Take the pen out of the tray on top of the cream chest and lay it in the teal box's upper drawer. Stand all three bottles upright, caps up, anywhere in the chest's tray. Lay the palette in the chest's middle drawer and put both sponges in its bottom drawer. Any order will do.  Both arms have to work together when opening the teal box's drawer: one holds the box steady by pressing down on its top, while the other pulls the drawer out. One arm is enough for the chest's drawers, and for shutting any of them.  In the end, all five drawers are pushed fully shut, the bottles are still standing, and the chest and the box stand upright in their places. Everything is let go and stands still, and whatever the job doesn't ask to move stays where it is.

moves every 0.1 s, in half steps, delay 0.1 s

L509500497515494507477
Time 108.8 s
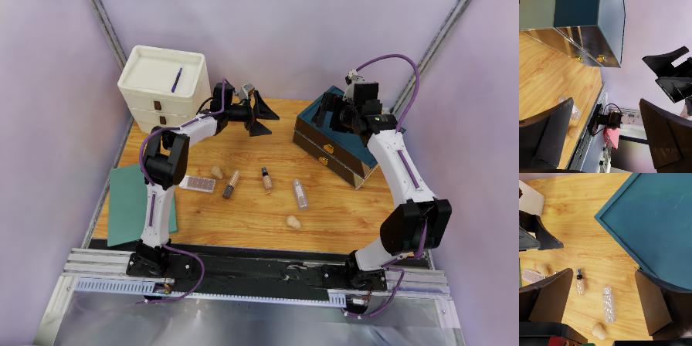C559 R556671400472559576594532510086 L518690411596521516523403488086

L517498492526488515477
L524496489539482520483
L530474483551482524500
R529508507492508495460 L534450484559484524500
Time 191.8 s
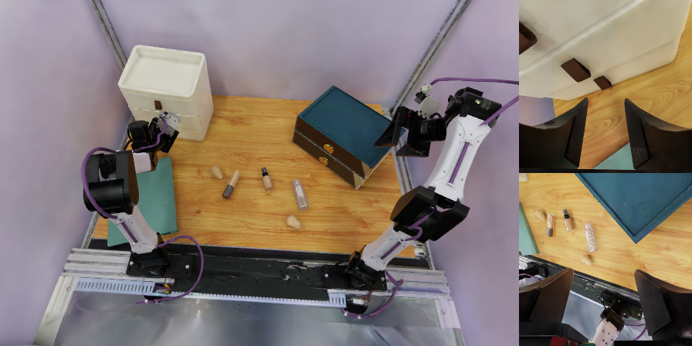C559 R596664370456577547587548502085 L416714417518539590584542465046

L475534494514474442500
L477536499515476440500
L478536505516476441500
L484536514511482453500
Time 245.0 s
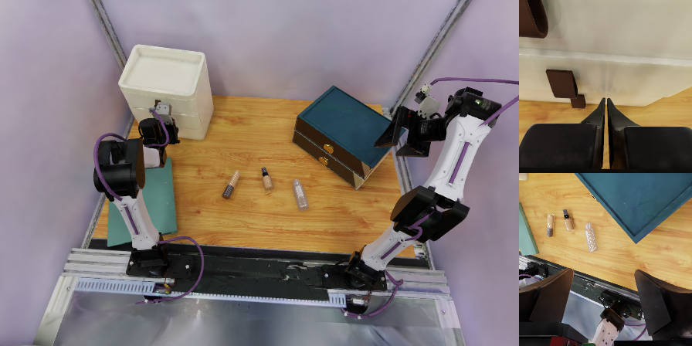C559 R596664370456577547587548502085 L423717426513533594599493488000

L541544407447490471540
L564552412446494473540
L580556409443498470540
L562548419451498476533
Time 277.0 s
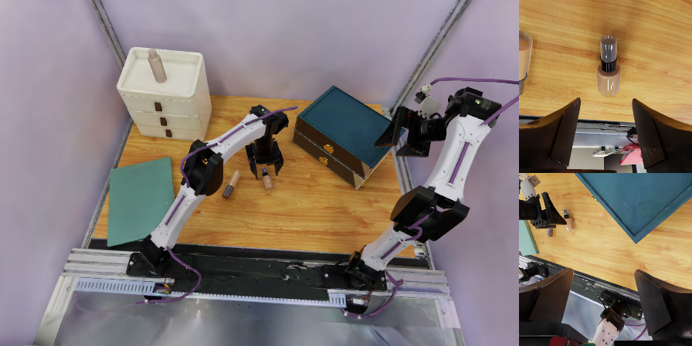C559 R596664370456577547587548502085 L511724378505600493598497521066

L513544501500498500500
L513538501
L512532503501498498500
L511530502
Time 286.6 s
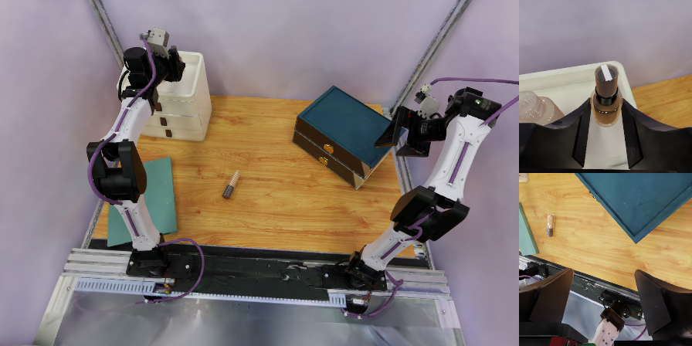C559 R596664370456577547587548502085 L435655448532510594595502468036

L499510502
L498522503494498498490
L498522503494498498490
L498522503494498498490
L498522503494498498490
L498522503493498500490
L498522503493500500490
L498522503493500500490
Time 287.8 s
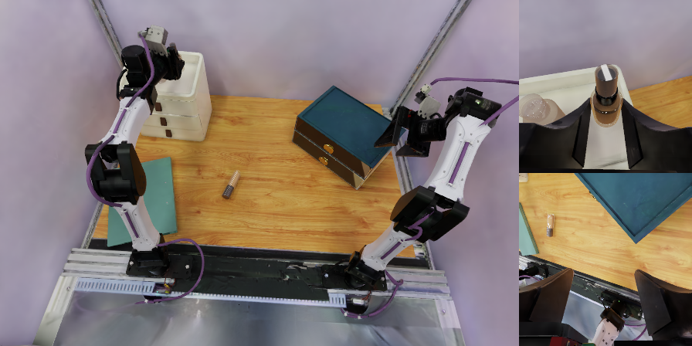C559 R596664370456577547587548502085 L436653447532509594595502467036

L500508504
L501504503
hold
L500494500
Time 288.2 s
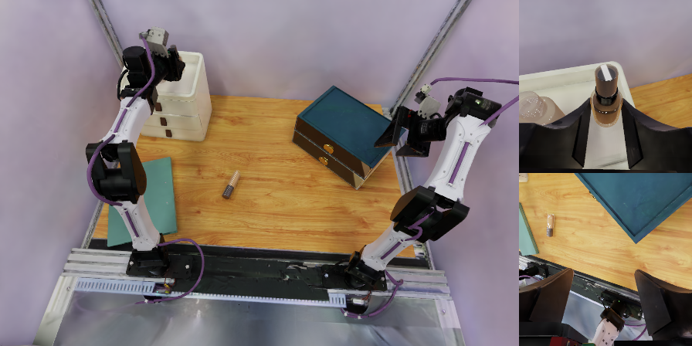C559 R596664370456577547587548502085 L436655447532511594595501467036

L500494500
L500492500
L500494500
L500492500
L500494500
L500494500
L500496500
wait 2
L499520497503496499490
L498538496
L498548496503494499490
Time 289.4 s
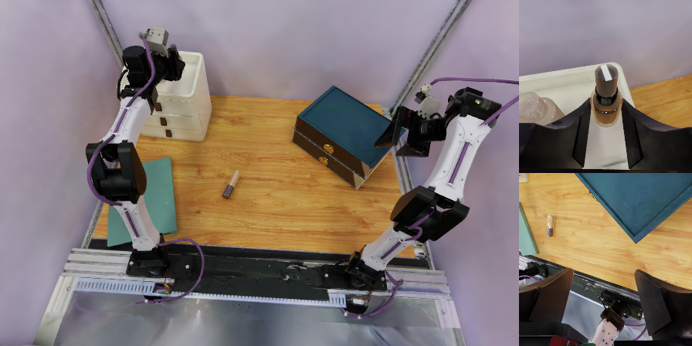C559 R596664370456577547587548502085 L435655447532510594595501468036

L495554492498494499490
L495540492503492499490
L497530493504494500490
L498526492503494499490
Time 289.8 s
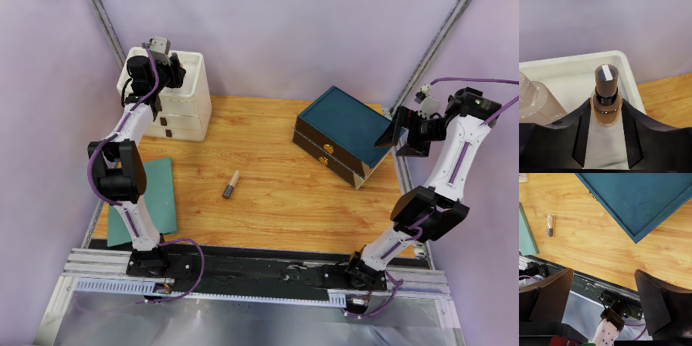C559 R596664370456577547587548502085 L434663447530511595595501470036

L501520491
L504518491
L505522492
L505524492
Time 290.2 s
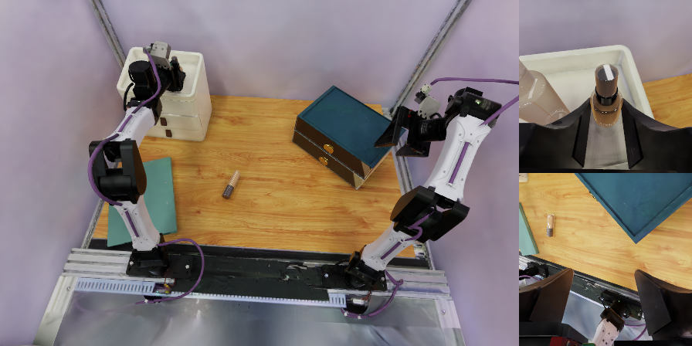C559 R596664370456577547587548502085 L434666447528510595596502472036

L505522492
L505518492
L505518492
L505516492
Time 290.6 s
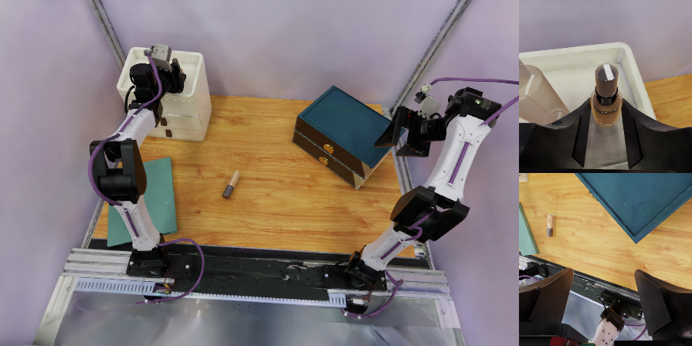C559 R596664370456577547587548502085 L434667447528510596596502472036

L505516492
L505516492
L505516492
L505514492
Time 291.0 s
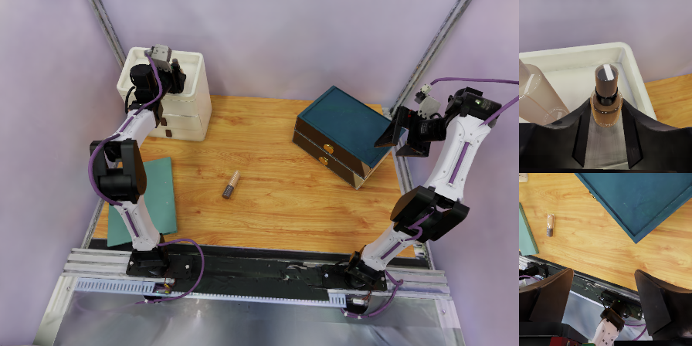C559 R596664370456577547587548502085 L434667447528509596596502472036

L504508493
L503510492
L503510492
L502510494
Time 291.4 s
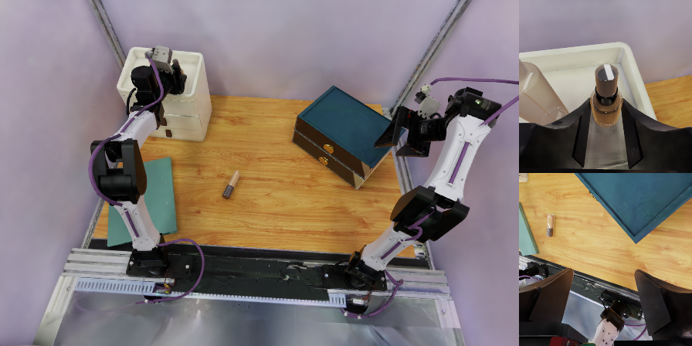C559 R596664370456577547587548502085 L434668447527508596596503472036

L503510495
L502508497
L502508497
L501508498
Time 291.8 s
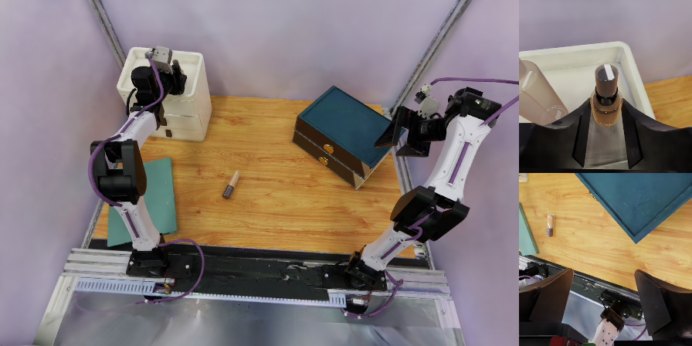C559 R596664370456577547587548502085 L434668446527508596596502472036

L501508498
L500508500
L500508500
L499508502
L499508502
L499508502
L499506502
L499506502
L499506502
L499506502
L499506502
L499506502497498501527
L499506502498498499527
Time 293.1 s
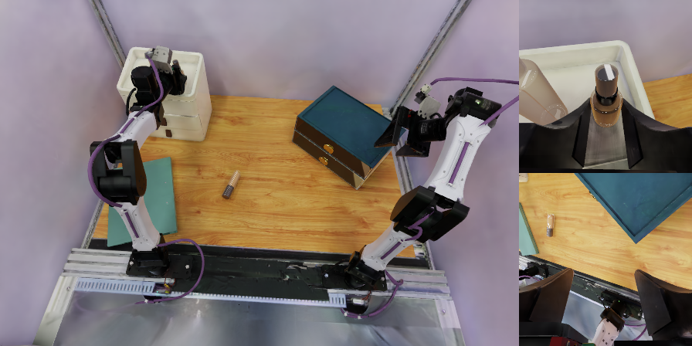C559 R596664370456577547587548502085 L434668446527509596596502472036

L500506500500500500527
L500490504506500502500
L500482507509500501500
L500482507509500501500
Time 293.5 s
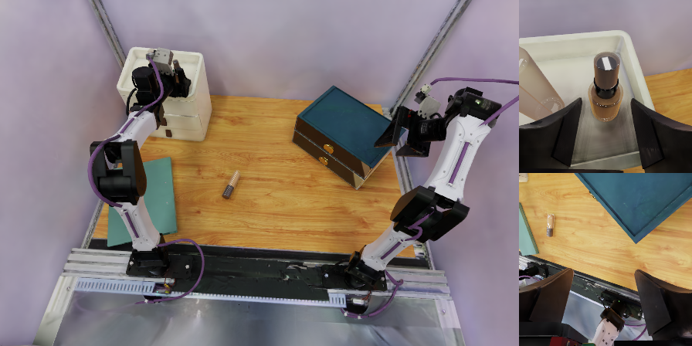C559 R596664370456577547587548502085 L435671445527514595596500472063

L498482506509500501500
L492474478509500501500
L485470450509500501500
L478470427
L476452408506498502500
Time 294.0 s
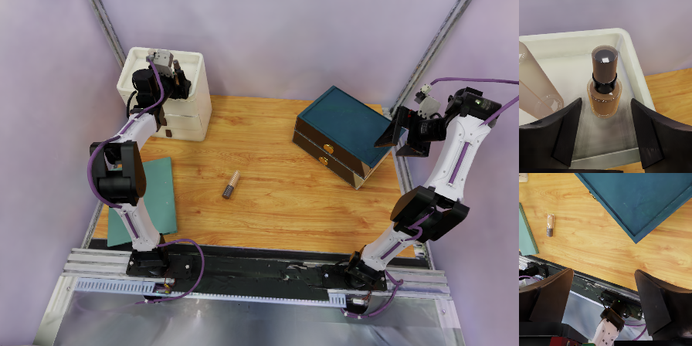C559 R596664370456577547587548502085 L435672443527513595596500472063

L475442403506496502500
L472448399503494502500
L479468425
L503488428488500500500
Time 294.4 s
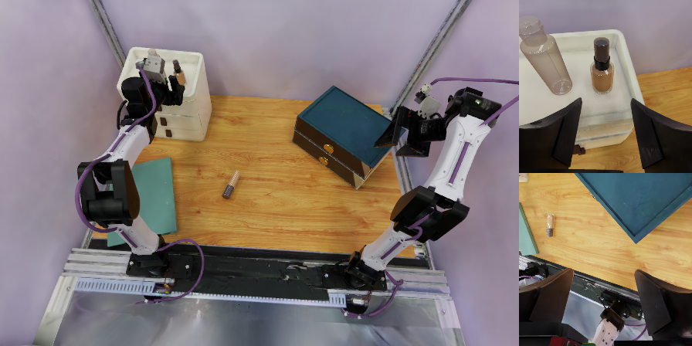C559 R596664370456577547587548502085 L432663430525509596597501475063

L524504432478504498500
L543518423467506496500
L551536421458506495500
L557556423454504494500
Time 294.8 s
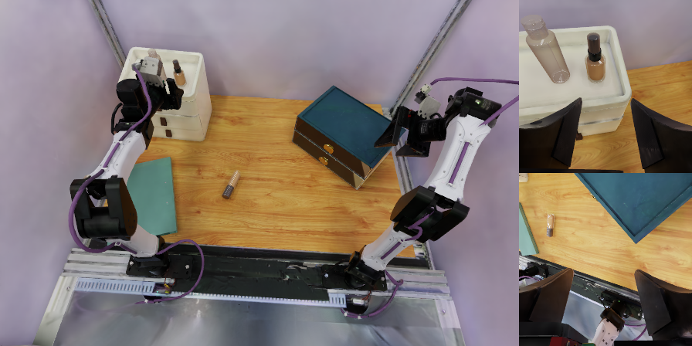C559 R596664370456577547587548502085 L435661421527514595596499473063

L540566438454502494500
L534578443453498496500
L531582441450498496500
L530568446456498498500
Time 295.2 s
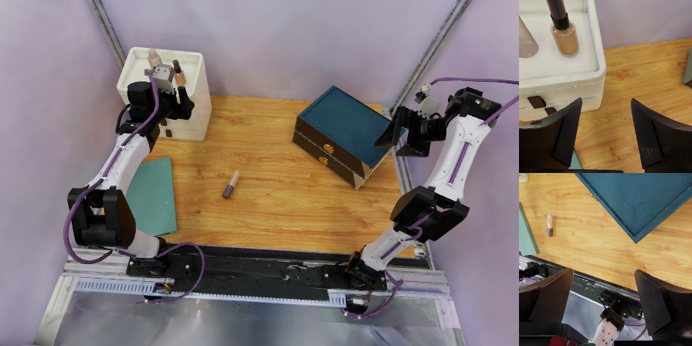C559 R596664370456577547587548502085 L443668413531531590595492471063

L535568442457500501500
L535566442456498502500
L530556446460498503500
L533560445459500505500
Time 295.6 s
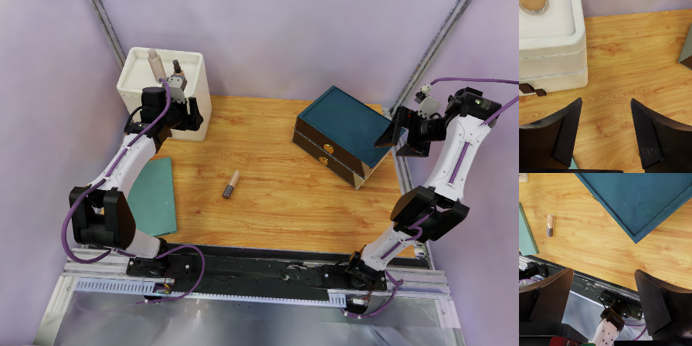C559 R596664370456577547587548502085 L450679406532548582595486471063

L531562448458500506500
L529558455460500507500
L533566452457500511500
L534570448456502512500
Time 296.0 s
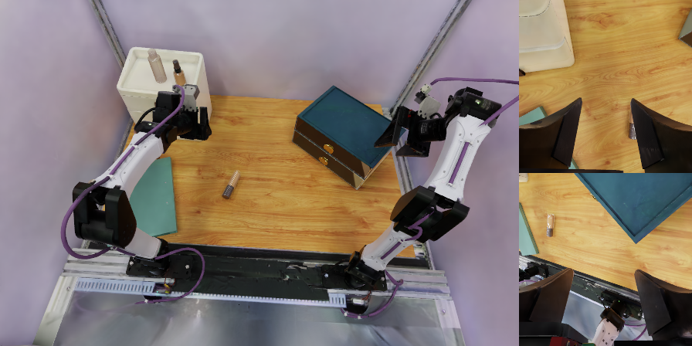C559 R596664370456577547587548502085 L457687400532562571594483472063

L527562451459500512500
L529564447460502514500
L529564445459502516500
L527556451463502517500
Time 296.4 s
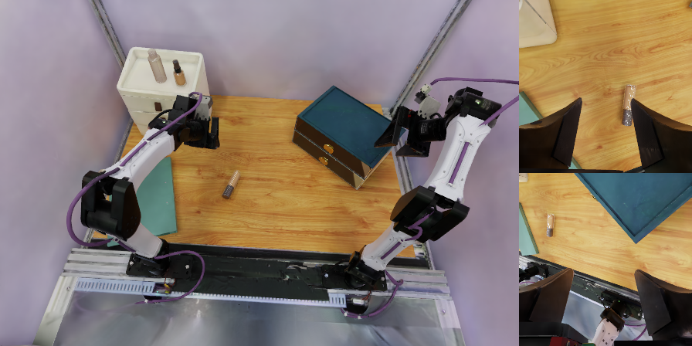C559 R596664370456577547587548502085 L463697394530575558594484472063

L529560447462504518500
L529562445460504522500
L523554450465504521500
L525558447464504522500
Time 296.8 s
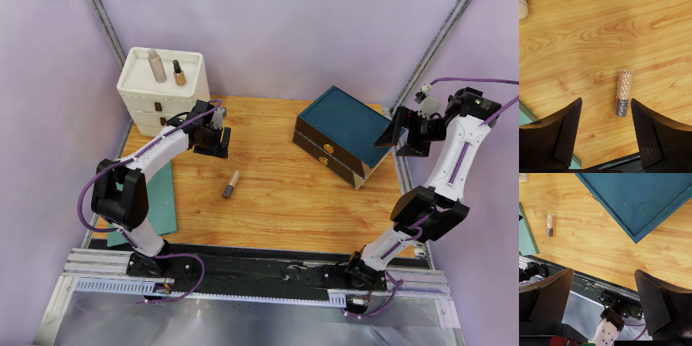C559 R596664370456577547587548502085 L470706388527586544594486470063

L520554446466504523500
L518550450468504524500
L507534459475502520500
L501528462478502519500
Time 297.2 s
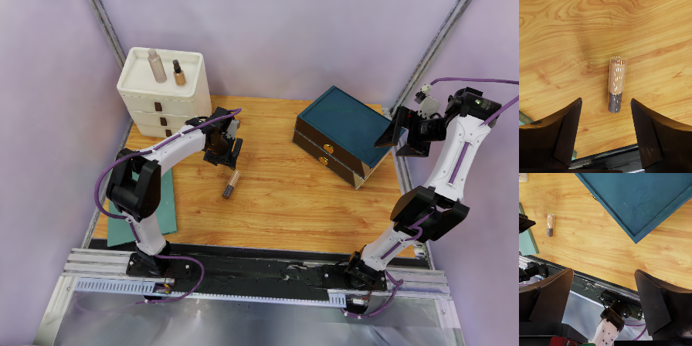C559 R596664370456577547587548502085 L476714382520593530594490467063

L497520467482500517500
L500520471484502518500
L502522471483502515500
L498520470483502515500
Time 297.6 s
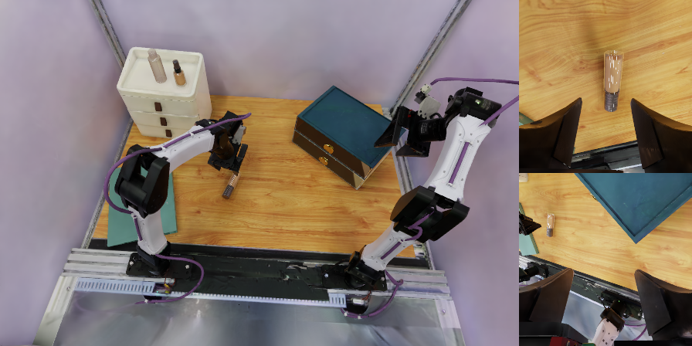C559 R596664370456577547587548502085 L479718379516596525593494465063

L493514474486500515500
L494510477486500515500
L494510477487500513500
L494512477487500513500
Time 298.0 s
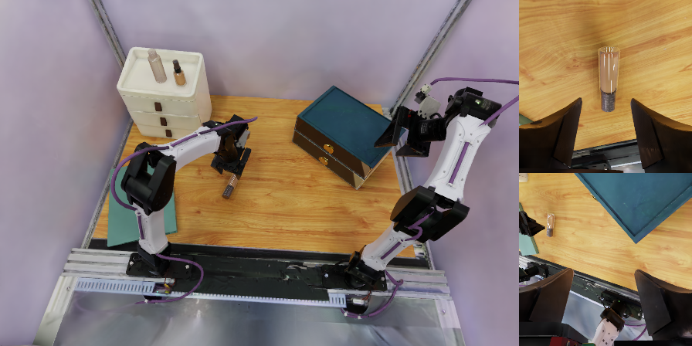C559 R596664370456577547587548502085 L480721377513597521593496463063

L491510477488500511500
L487504480489498510500
L486500484492498509500
L485498486492498509500
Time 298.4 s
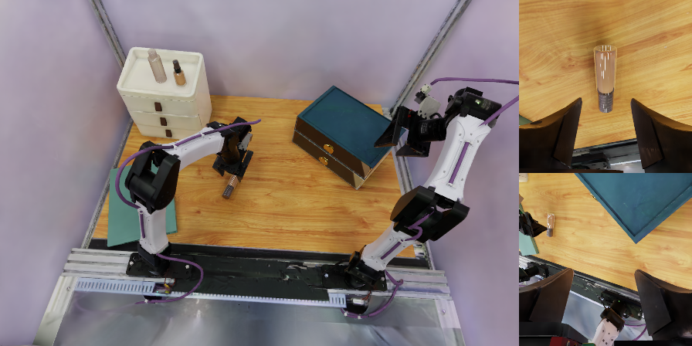C559 R596664370456577547587548502085 L481722376511598519593497463063

L485498486492498509500
L487498487492498509500
L487500487493498507500
L489502488494500506500
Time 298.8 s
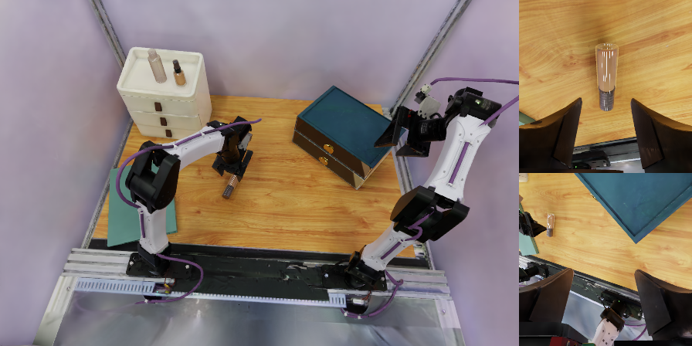C559 R596664370456577547587548502085 L480722376509598518593498463063

L492502490
L496500495
hold
hold
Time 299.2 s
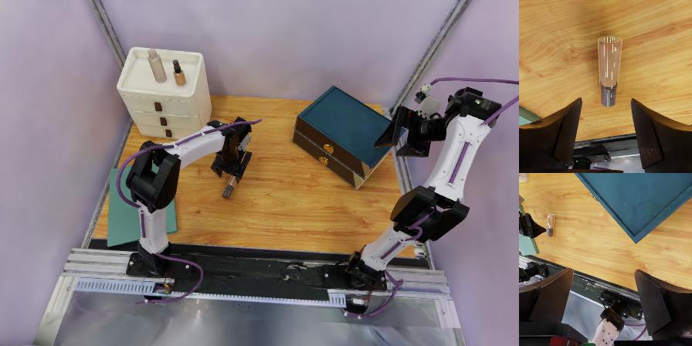C559 R596664370456577547587548502085 L479722374507599515593499464063

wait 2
L505526503
L508550503
L509574504
L508592498500498500500
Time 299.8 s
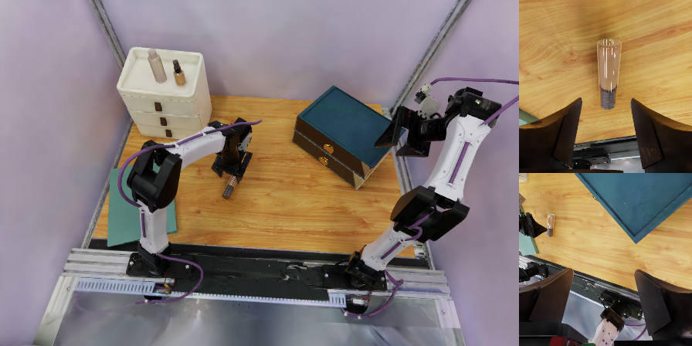C559 R596664370456577547587548502085 L480724375507599515593499463063

L507578500
L508556505
L508530510505498496500
L505516508505498496500
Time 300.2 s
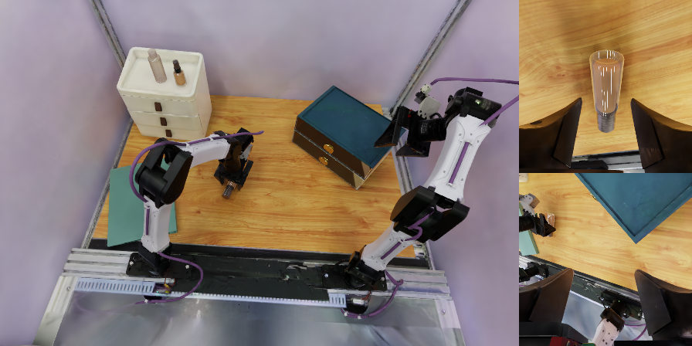C559 R596664370456577547587548502085 L480735374506599514593500463063

L502512501
L498512496
L496512495500498500460
L496512495500498500460
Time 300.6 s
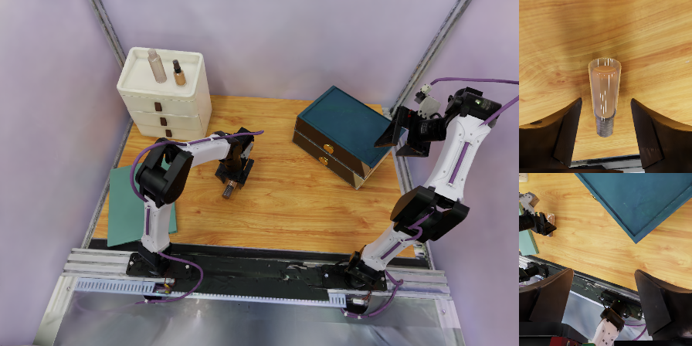C559 R596664370456577547587548502085 L481735375507599516593499464058

L496510495500498500460
L498506496500500500470
L498506496500500500470
L498508496500500500470
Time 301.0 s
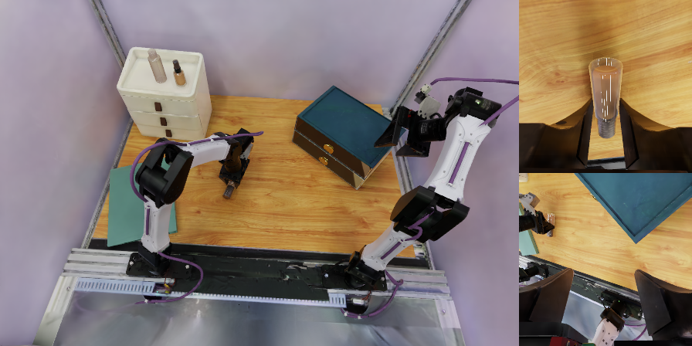C559 R596664370456577547587548502085 L481736375507599516593499464031

L498484496
L498462496
L496440495
L496418495
L500420500
L506426509505500496490
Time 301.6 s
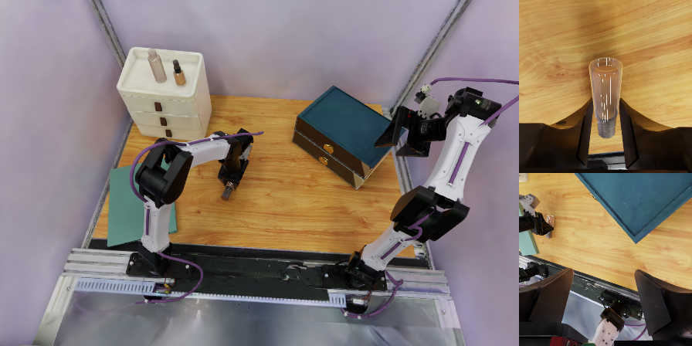C559 R596664370456577547587548502085 L480734373505599512593500464031

L507438512508500495490
L506448509506500494490
L506452509506500494490
L507452512509500494490
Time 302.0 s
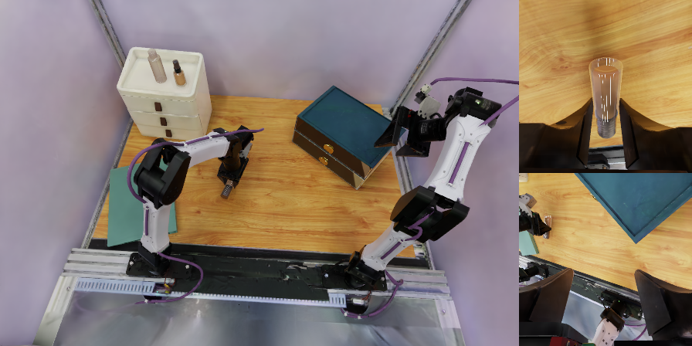C559 R596664370456577547587548502085 L480731373504599512593500464031

L509456513509500494490
L508468510506500494490
L504486505
hold
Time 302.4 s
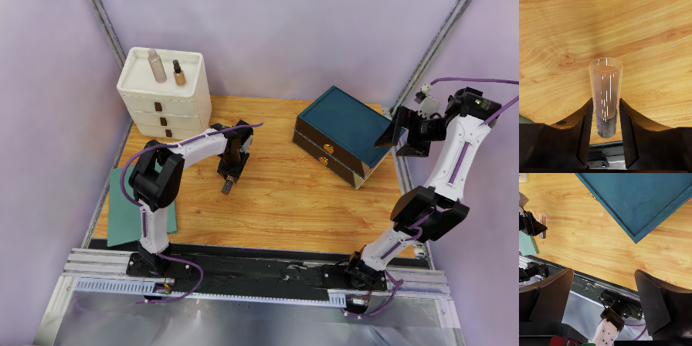C559 R596664370456577547587548502085 L481725375507598516593499464031

L496510495
L498510496
L499510497
L499510497
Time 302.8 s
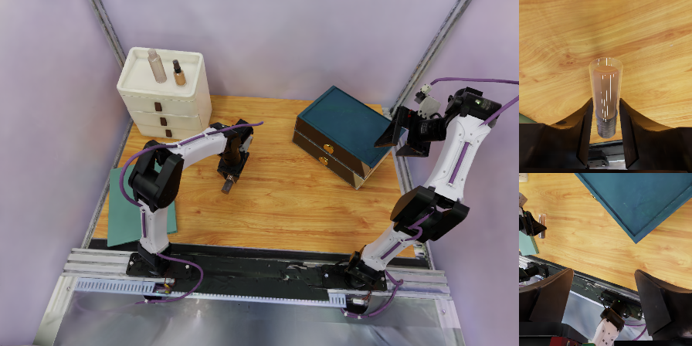C559 R596664370456577547587548502085 L481724375507598516593499464031

L499510497
L499510497
L499510497
L499510497
L499510497
L497506498497484501490
L497504498494468501490
L496500500494454501490
L497496498493448500490
L494490501496444500490
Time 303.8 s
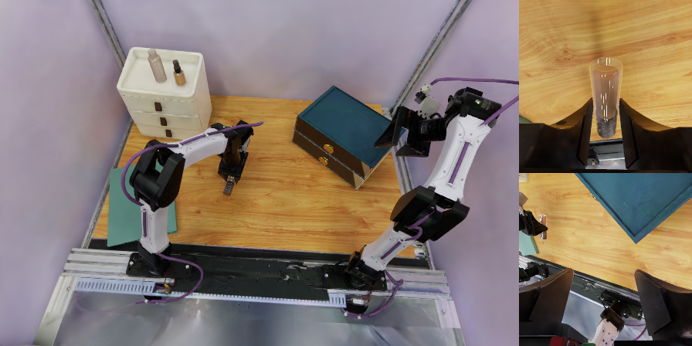C559 R596664370456577547587548502085 L481726374506599514597498475031

L495482508497440501490
L491482511499438502490
L490480512499438502490
L489484510501438503490
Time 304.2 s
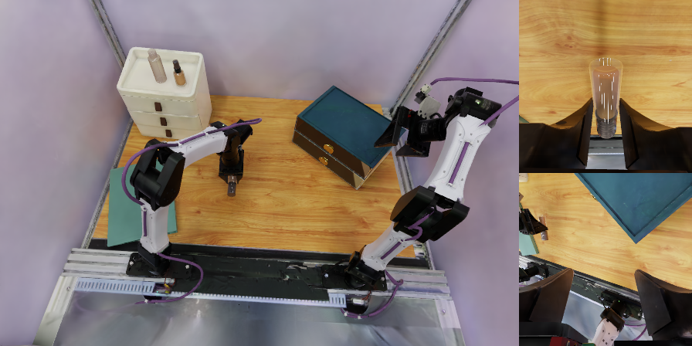C559 R596664370456577547587548502085 L481725373503599512600497501031

L488484507500438504490
L487484509500438504490
L489480510501438506490
L486482510502436504490
